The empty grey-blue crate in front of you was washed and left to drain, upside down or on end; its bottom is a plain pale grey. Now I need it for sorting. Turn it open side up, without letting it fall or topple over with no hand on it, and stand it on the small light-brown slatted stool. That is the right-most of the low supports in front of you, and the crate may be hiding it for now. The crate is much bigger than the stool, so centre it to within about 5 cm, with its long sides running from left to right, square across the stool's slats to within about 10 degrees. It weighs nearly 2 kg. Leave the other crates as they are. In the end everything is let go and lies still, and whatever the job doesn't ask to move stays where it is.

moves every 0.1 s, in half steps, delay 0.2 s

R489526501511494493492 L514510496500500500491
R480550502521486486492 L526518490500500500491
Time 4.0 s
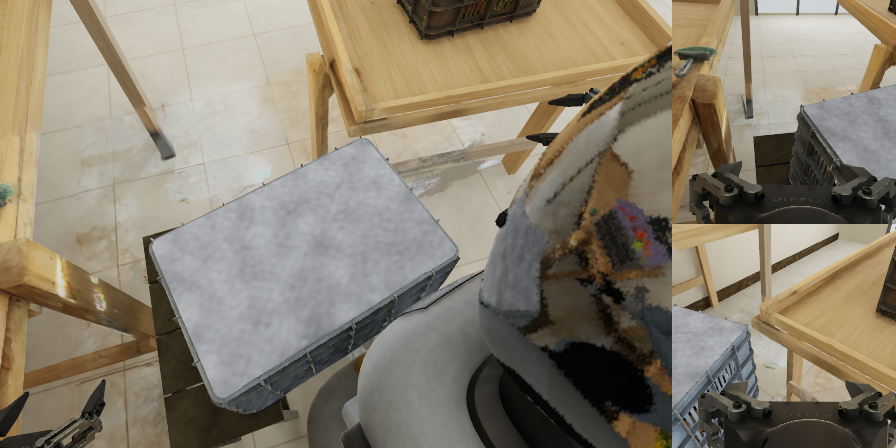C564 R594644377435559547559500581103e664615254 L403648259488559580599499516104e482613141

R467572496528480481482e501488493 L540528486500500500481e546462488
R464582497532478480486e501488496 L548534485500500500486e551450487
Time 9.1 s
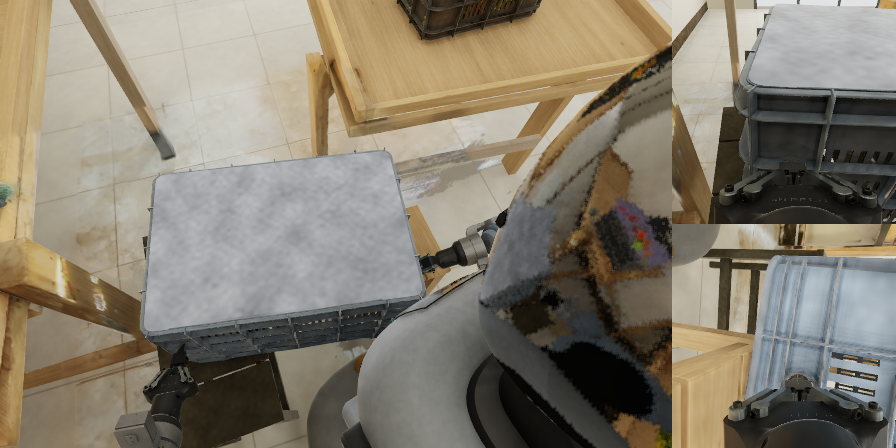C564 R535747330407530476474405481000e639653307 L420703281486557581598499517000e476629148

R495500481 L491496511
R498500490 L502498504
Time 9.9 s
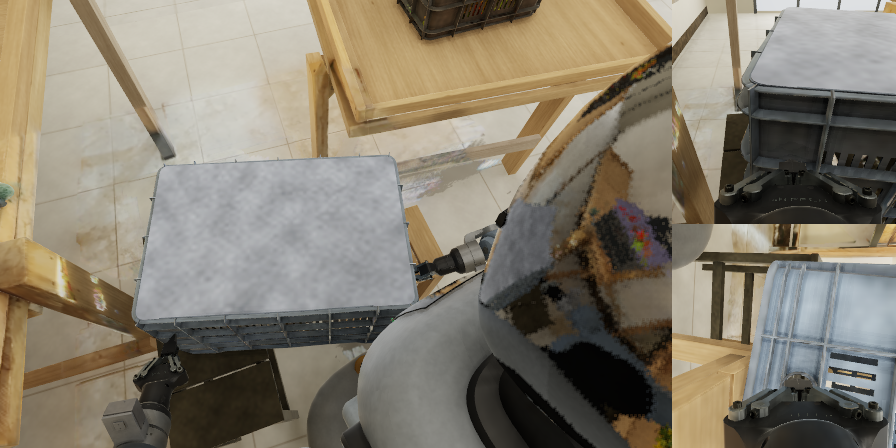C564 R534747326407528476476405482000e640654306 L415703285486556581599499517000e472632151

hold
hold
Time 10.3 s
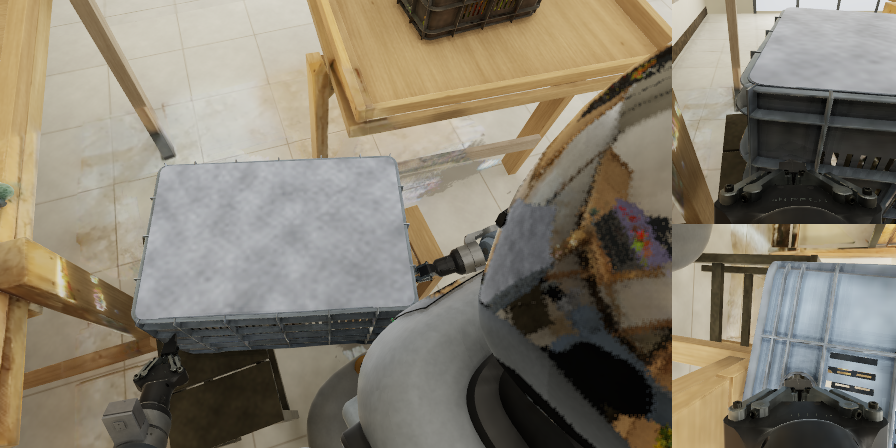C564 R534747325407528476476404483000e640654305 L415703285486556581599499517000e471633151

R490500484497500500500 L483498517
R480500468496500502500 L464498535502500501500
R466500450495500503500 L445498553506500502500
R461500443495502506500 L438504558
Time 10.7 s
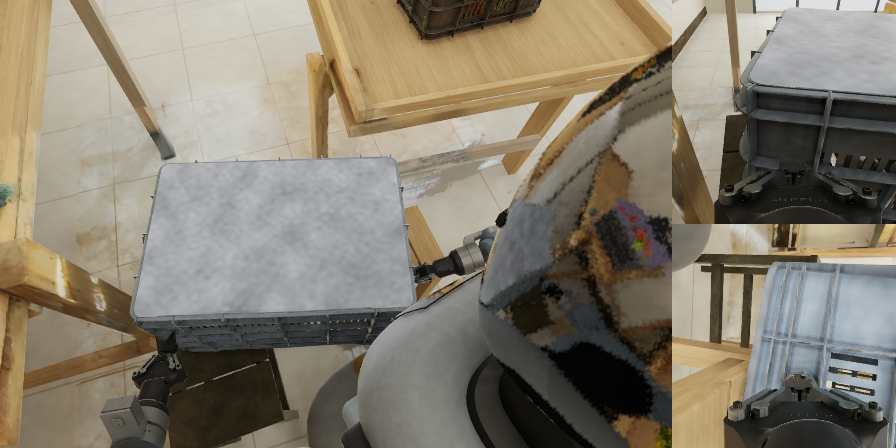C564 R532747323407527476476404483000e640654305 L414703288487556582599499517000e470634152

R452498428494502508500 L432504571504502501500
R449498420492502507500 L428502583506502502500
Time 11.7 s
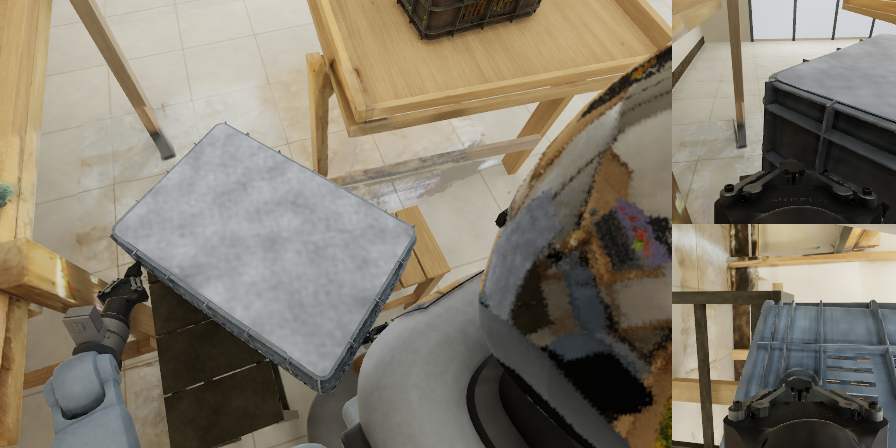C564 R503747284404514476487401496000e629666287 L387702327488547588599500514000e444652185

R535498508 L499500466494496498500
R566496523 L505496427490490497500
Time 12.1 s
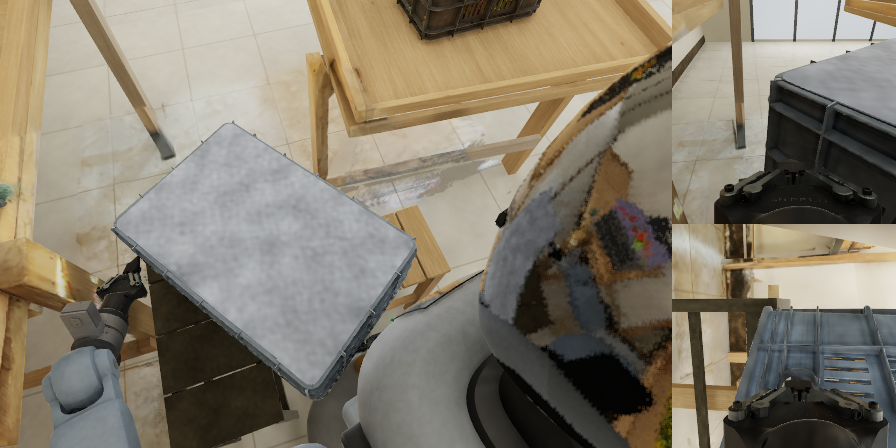C564 R508746281404512475488401497000e631665286 L387702323486549586599499517000e445651182

R560520543499500507540 L549488395481484495500
R552526544499500507527 L552490398481484495500
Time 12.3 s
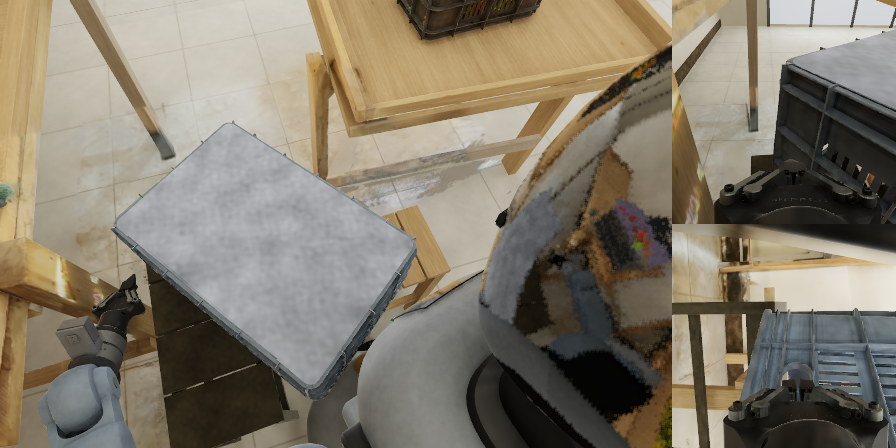C564 R513745283404509475491400498011e632664287 L388702314481554582597499523000e448648175

R537532543499500507535 L555494403485486496500e550444425
R533536539501500506523 L556492412488490498500e545434428
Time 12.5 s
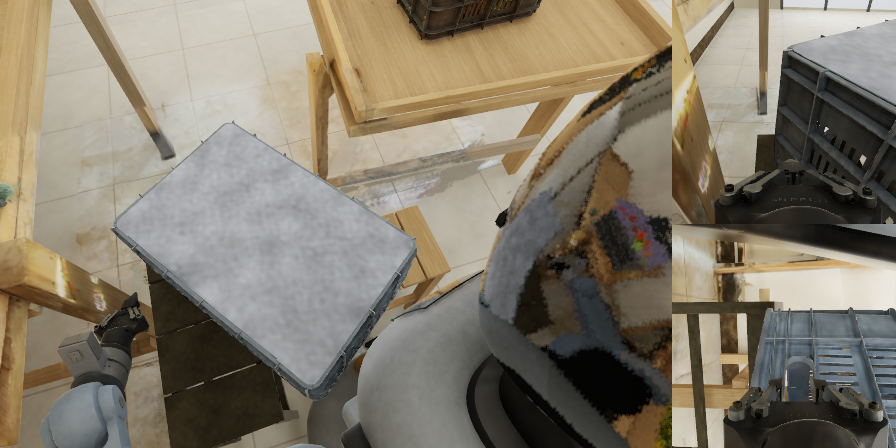C564 R519747286404506474494400499035e631664289 L393700303477560577596499529000e454644167

R524536537502502504513 L550498419490494500500
R520536536 L546498427494496498500
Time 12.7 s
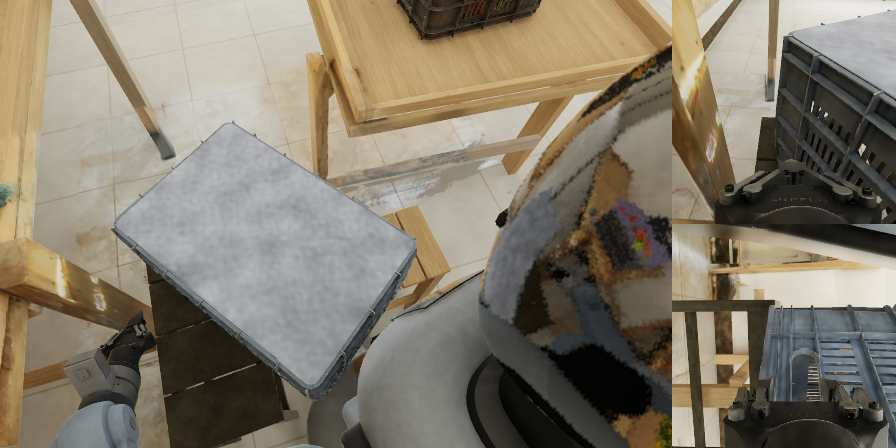C564 R522749289404502473498400500056e628666291 L398699294474564573594499534000e460639160

R515532530500502500500 L537500438e536440455
R513528531 L533500447e524434460
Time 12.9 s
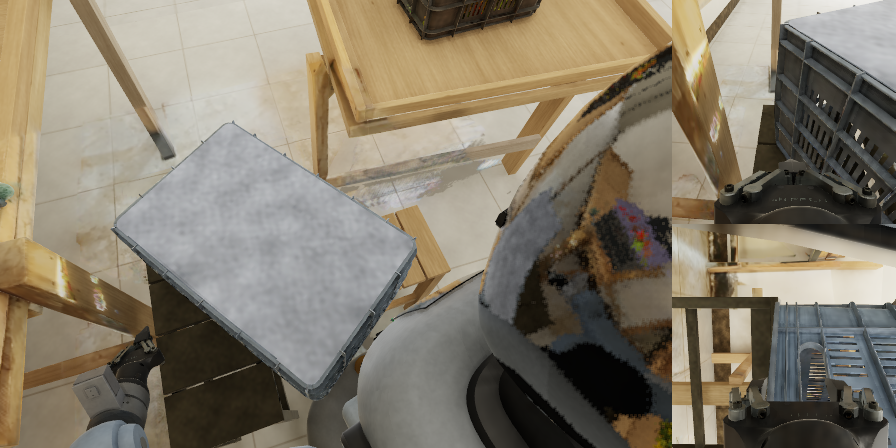C564 R524752291404500473499400500064e623668292 L403699286474566571593499536000e465634154

R508518525 L518504465
R503508518 L506504487
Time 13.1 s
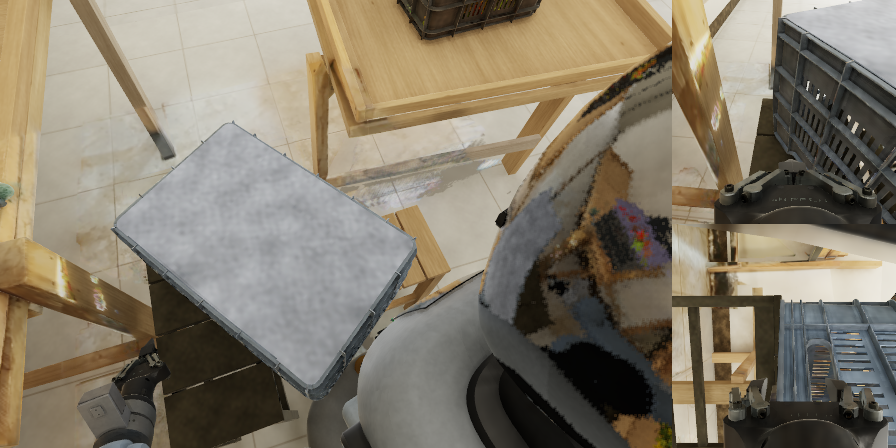C564 R525755293404500473500400501064e620670294 L407698281473566570593499536000e469628150

R501502511 L498502496
R501500511 L498504496
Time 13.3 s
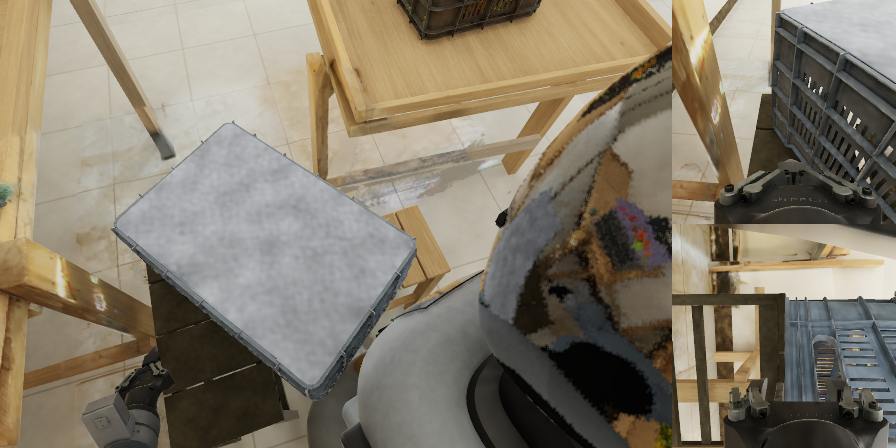C564 R526756294404500474499400501064e618671294 L409698278474566570593499536000e470625148

R500500513 L497504495
R500498513 L497504495
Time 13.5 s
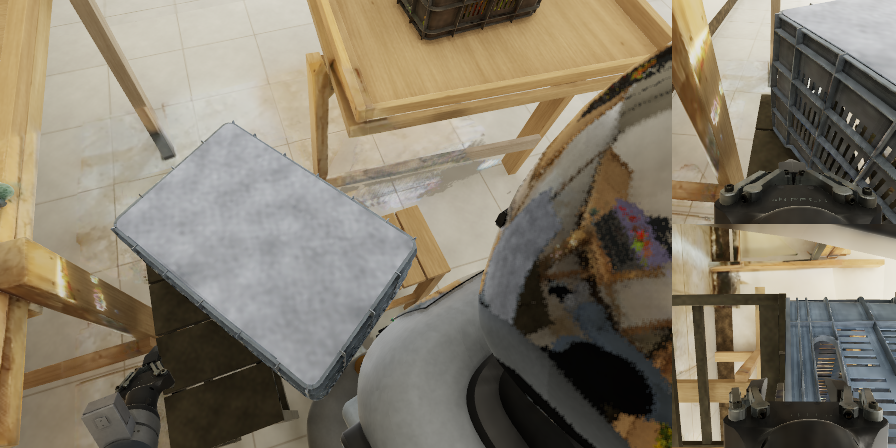C564 R526757294404500474499400501064e617671294 L409698278474566570593499536000e470625148

R501500511 L497504495
R501500508 L498504496
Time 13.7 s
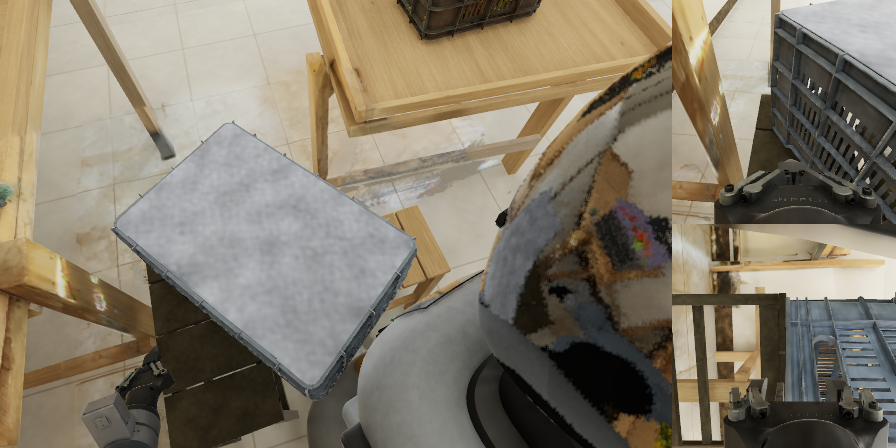C564 R526757294404500474499400501064e617671294 L409698278474566570593499536000e470625148

R501500506 L497502497
hold
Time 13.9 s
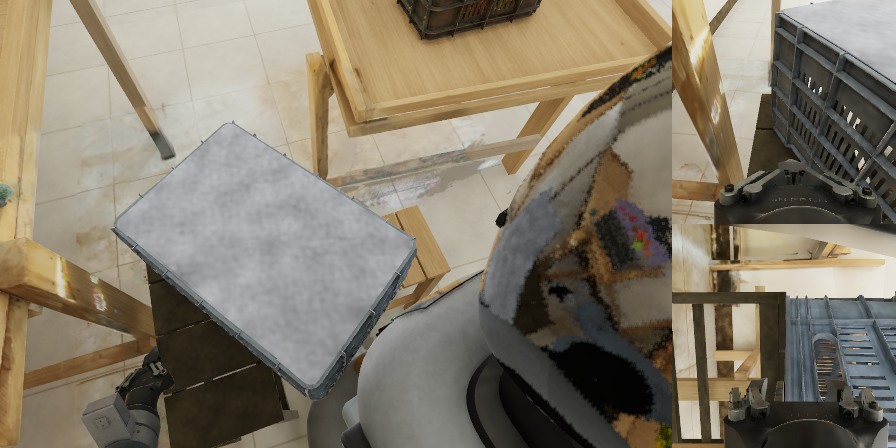C564 R526757295403500474499400501064e617671295 L409699278474566570593499536000e470625148

hold
hold
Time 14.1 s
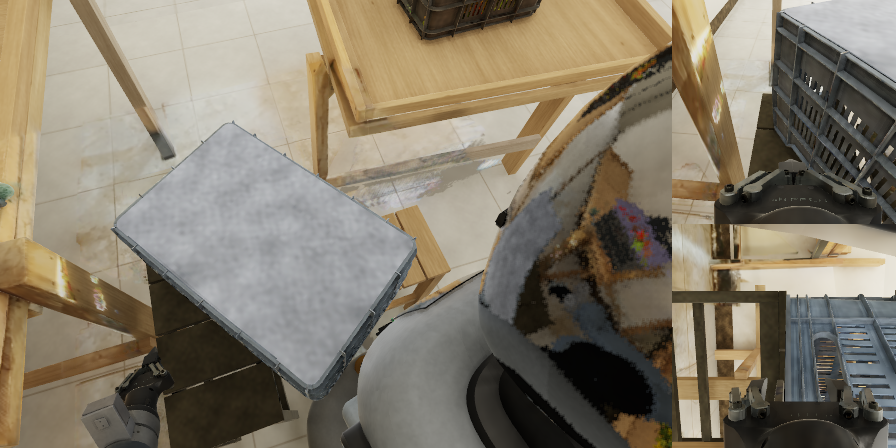C564 R526757295403500474499400500064e617671295 L409699278473567570593499536000e470625148

hold
R481500498500496503500
R464500497500492503500
R449498493500492503500
R452500490499492502500
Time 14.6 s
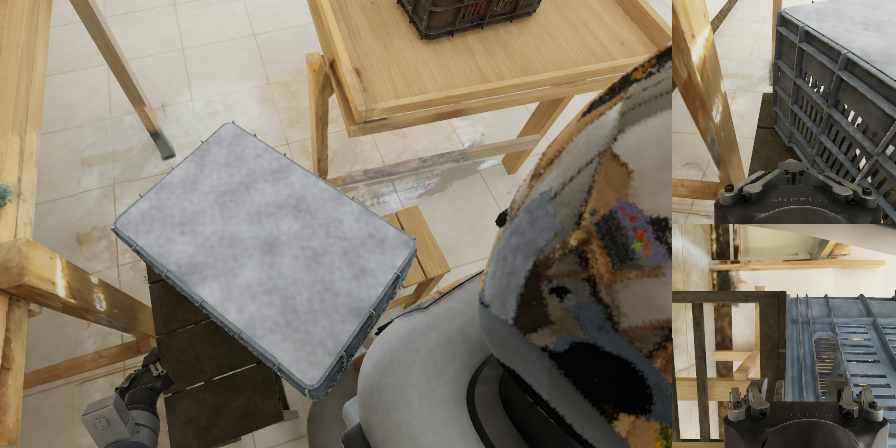C564 R524756295404500473500400500064e615672295 L408699277473567570593499536000e470625148

R459502485
R463502488
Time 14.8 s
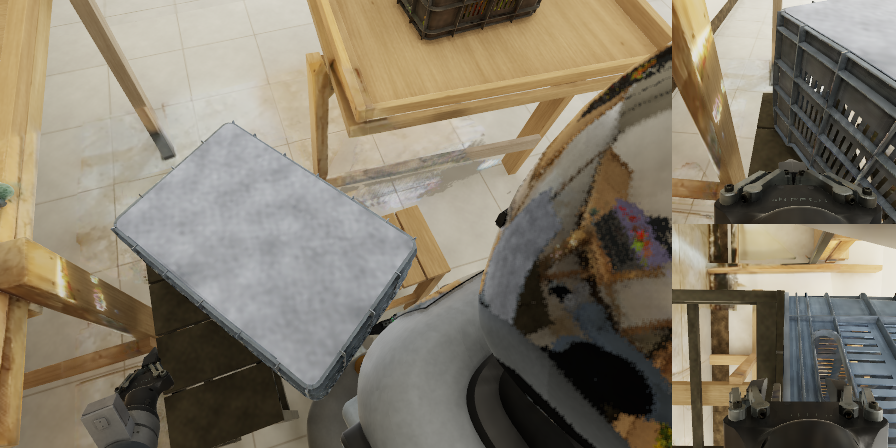C564 R519756295405499470502400500064e612673297 L408699277473567570593499536000e470625148

R473502486498500499460
R473498486500500500460
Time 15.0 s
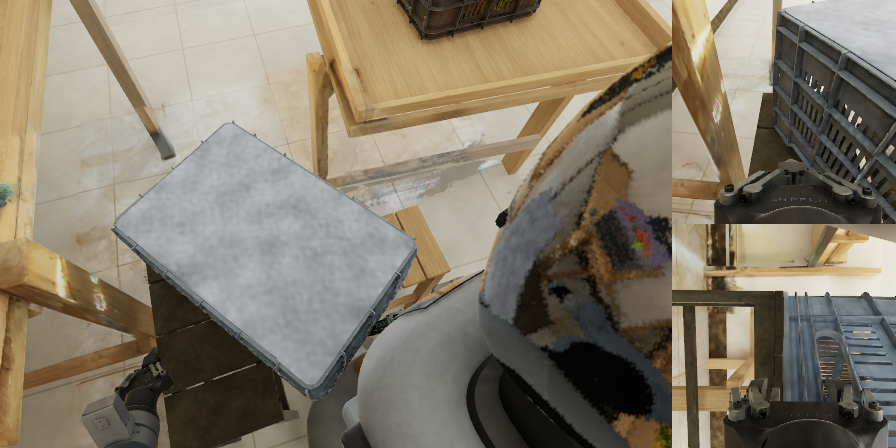C564 R515756294405498469502400500064e609674297 L408699277473567570593499536000e470625148

R485502490500500500468
R492508491500498497480e495500506
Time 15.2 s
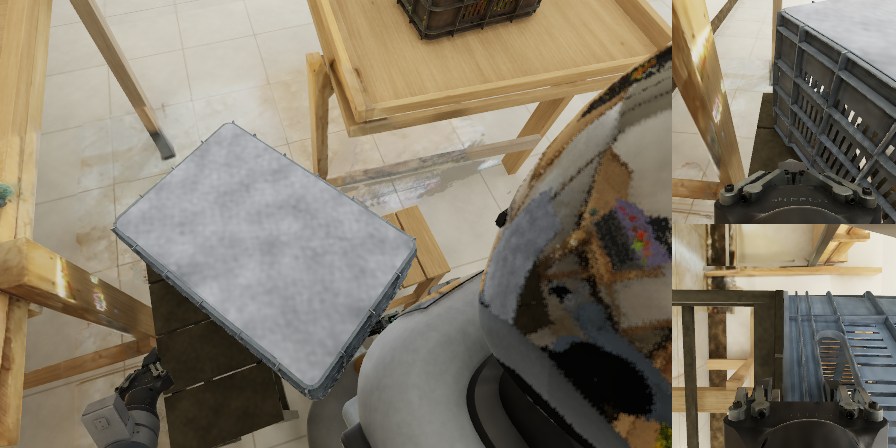C564 R512756293405498469502400500047e609674296 L408699277473567570593499536000e470625148

R496508492500498497480e498500506
R498510490500498497479
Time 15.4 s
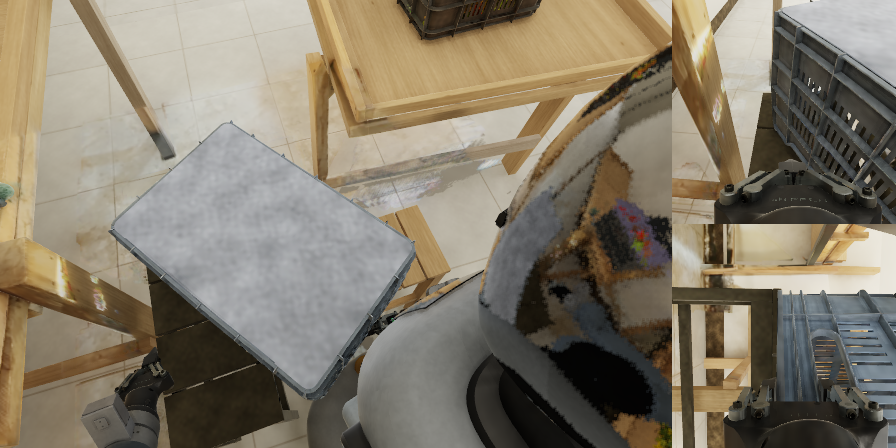C564 R511755293405497469503400500042e609674296 L408699277473567570593499536000e470625148

R499510492
R499510492
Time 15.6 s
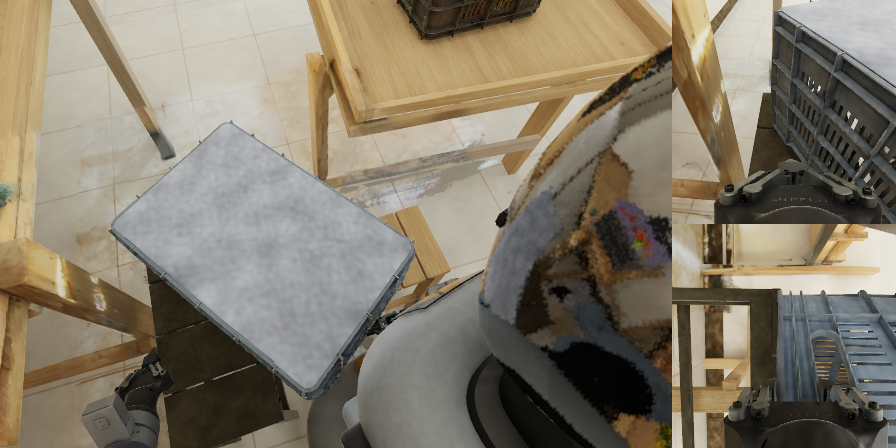C564 R511755293405497469503400500042e608674297 L408699277473567570593499536000e470625148

R498510493
R498510493
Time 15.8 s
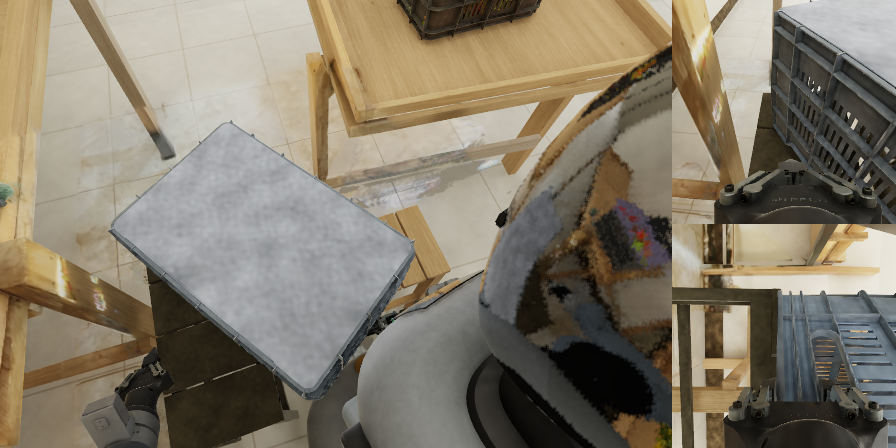C564 R511755293405497469503400500042e608674297 L408699278473567570593499536000e470625148

R499510492
R499510492
R498510493
R498510493
R499510492
R498484493496500492490 L508534499491488498500
R495460493494500488490 L514566498485476496500
R492424494490498490490 L530580501485476493514e484536523
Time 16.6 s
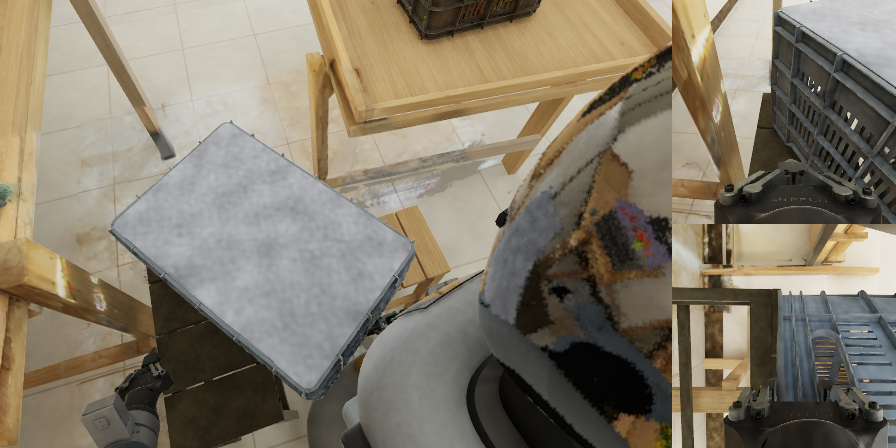C564 R511755293405498469502400501042e610673297 L408700277472568568592500538000e470626148

R487400494489498491490 L525584497482476493507e473534527
R481380498488498490490 L523588488480480496507
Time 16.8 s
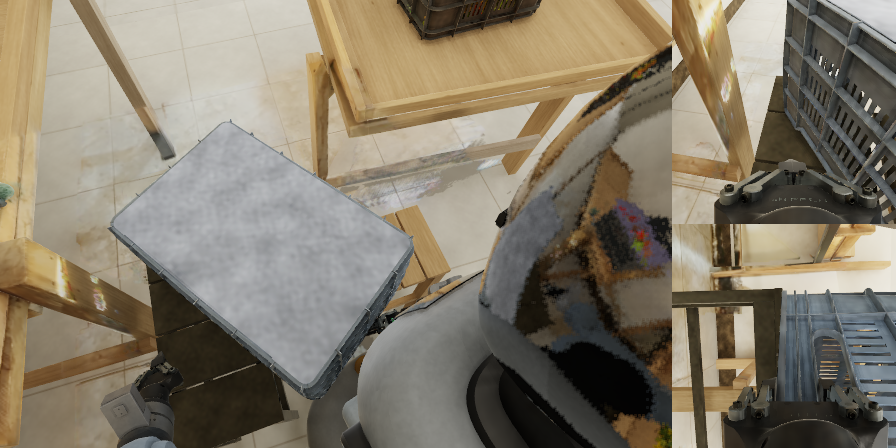C564 R511752294405504470495400503042e620670296 L409708276467572561588501547001e470630150

R476366501487498487490 L523590485481484498500
R468358508487498487490e575432525 L522588476480490499506e476528527
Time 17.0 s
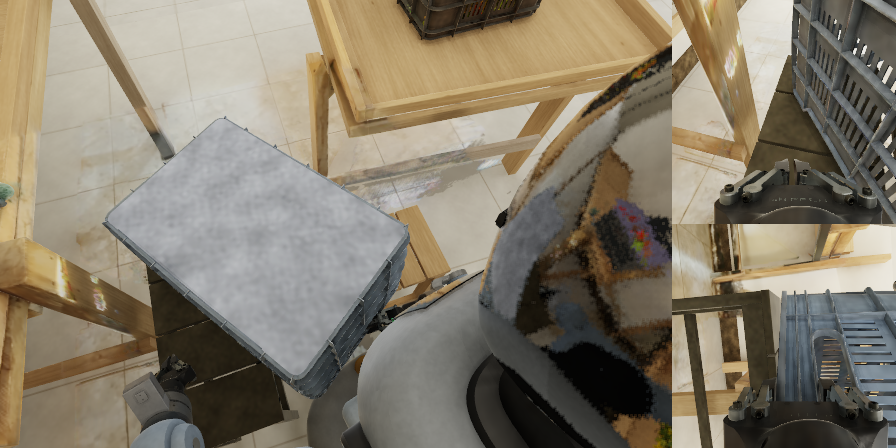C564 R511743294405509469489401507042e630664296 L411717275463577552584504555007e468634153

R464354510487498487490e561434539 L518584471478494502505e460512524
R459354513487498487490 L516576467478504505508
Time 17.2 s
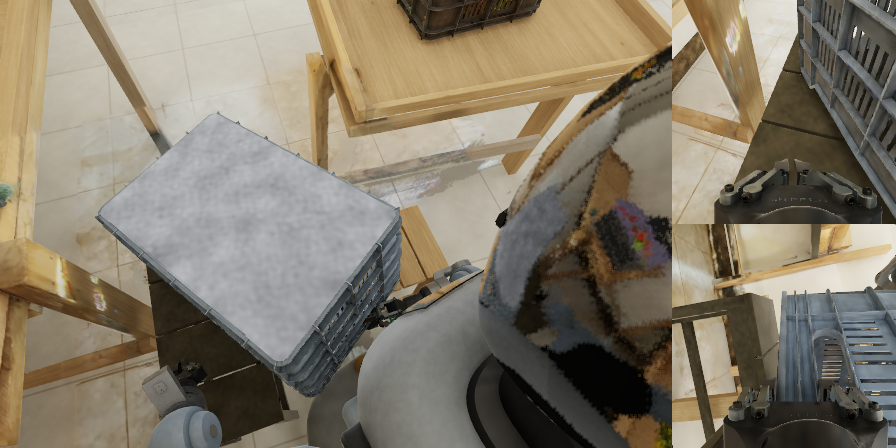C564 R509732295406514469481403513042e638657297 L414726273461581544581507559008e467639156

R455356515487498487490 L520570465479508504505
R451360519487498487490 L517562463479514506508
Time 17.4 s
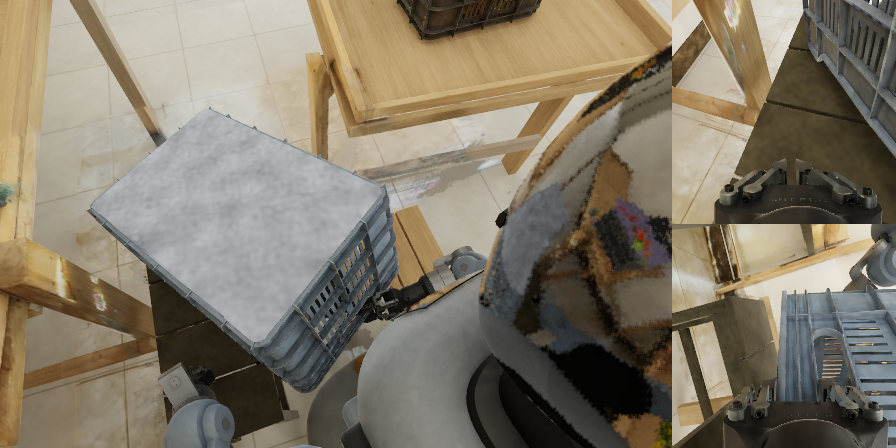C564 R506720297407520468474405518042e644651301 L415734270459583537580514558012e464640158

R448362523489496488490e504462565 L522556466481520508506e439476515
R445366527490496487490e488472572 L527548470481522508508e429468518
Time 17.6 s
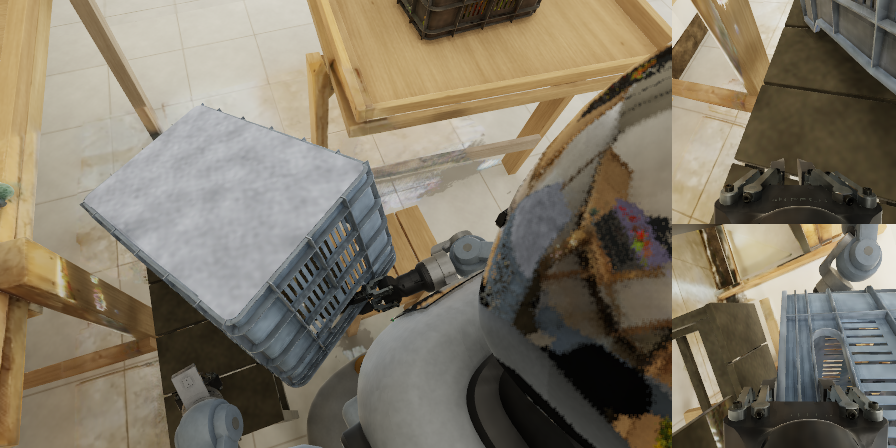C564 R503707300409525467467409524042e647646304 L417741266458585532582520554016e461640160

R441370529490496487490 L527540473481526508505
R439374528488498486490 L535534485485528509508
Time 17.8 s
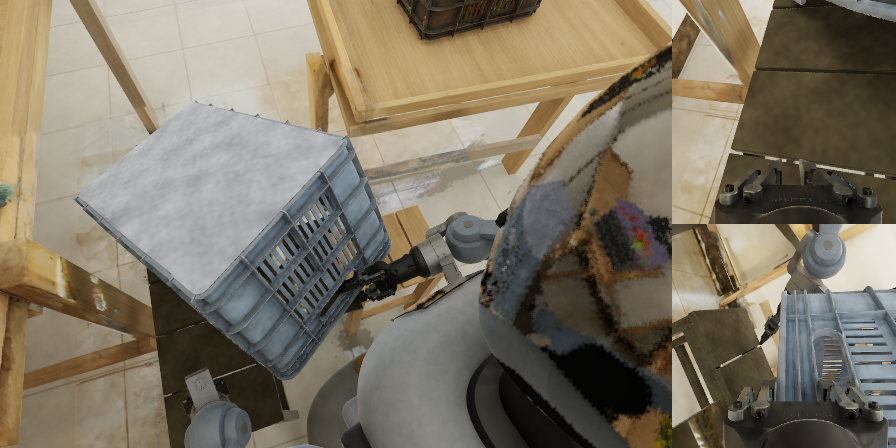C564 R497693304411530465459414530042e647642312 L420747262458586529586527544021e454637162

R441376529488498486490 L539530490487528510506
R458370507487498482490 L543524501488530511508e467498522
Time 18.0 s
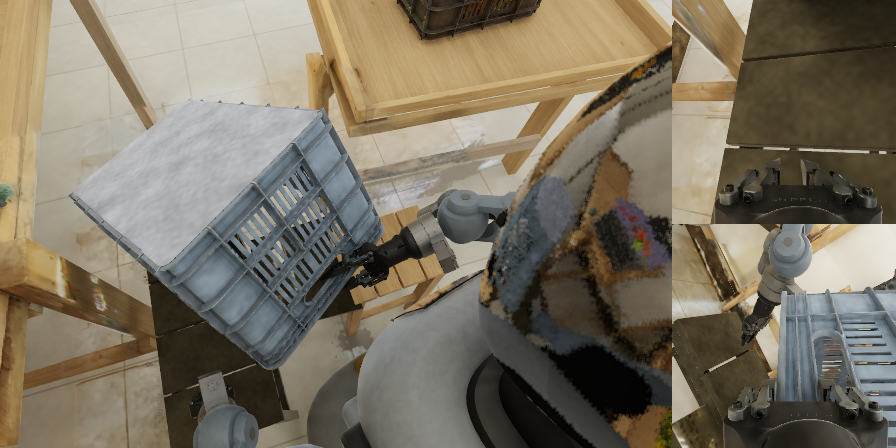C564 R492684307413534464454418534042e644642317 L422750261458586528588531536024e451636163

R477364484484498479490 L541518507492532514505e464498525
R493364464482496478490e445510549 L539508519496532517508
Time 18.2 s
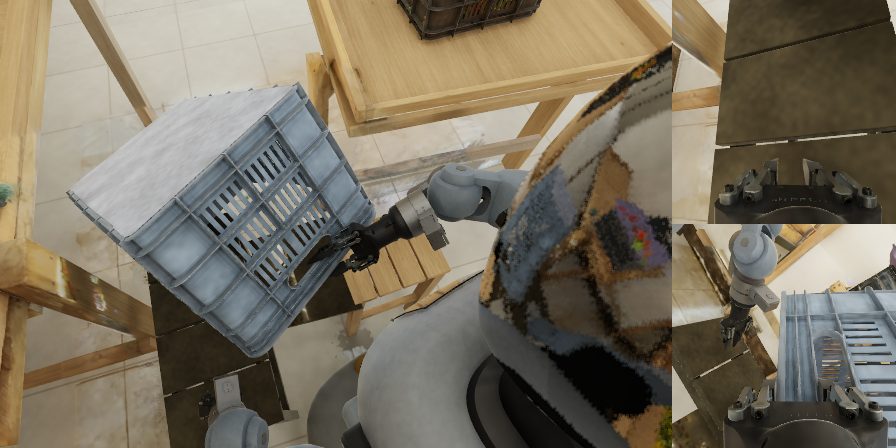C564 R486670311416540463447426541042e638642325 L427753260457586529590538522029e448636165

R500364456482494478490e427516552 L544506522499532517506
R502374453482496478490 L542502531502532520508
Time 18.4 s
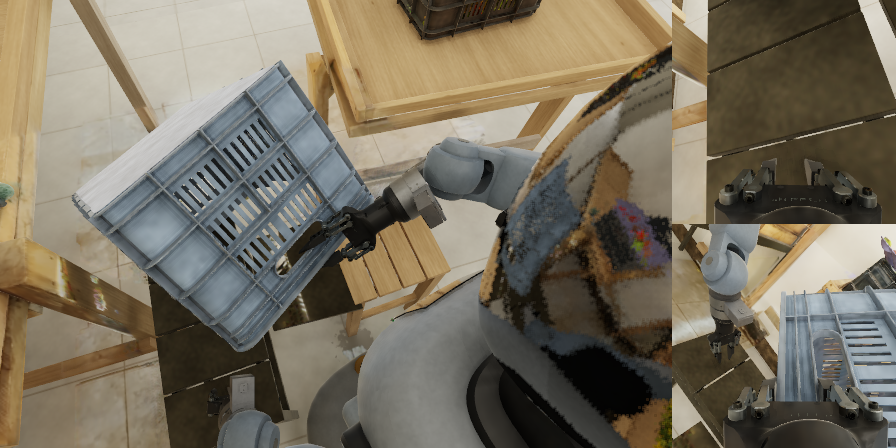C564 R485661310419544460441433545042e634643329 L429754261456584532590543513032e446636167

R504386454480496476490 L538498533505530522505
R507410457482496478490 L537496537508528522508
